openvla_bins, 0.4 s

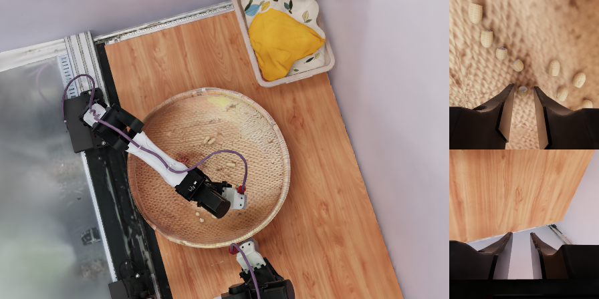R 138 354 1231, 33 -16 93, 80 -47 -37, 23. L -36 147 1461, 42 18 89, -13 98 -14, 26. Camera 1493, 2 -16 -99

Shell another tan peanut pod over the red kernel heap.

128 128 128 128 128 128 67 143 118 90 121 154 130 78
